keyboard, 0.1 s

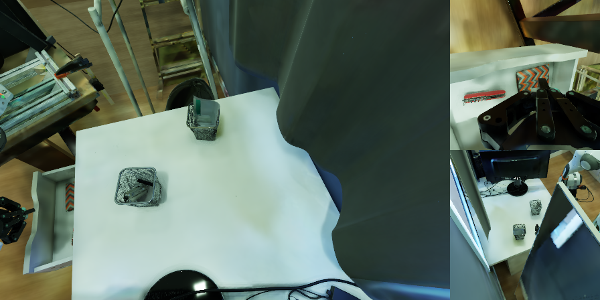R -579 640 115, -7 88 47, -26 -47 84, 0. Camera 628, 1 89 45, 100 -1 0

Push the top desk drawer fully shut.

> a13 f15 s4 i1 e1 l1 x1
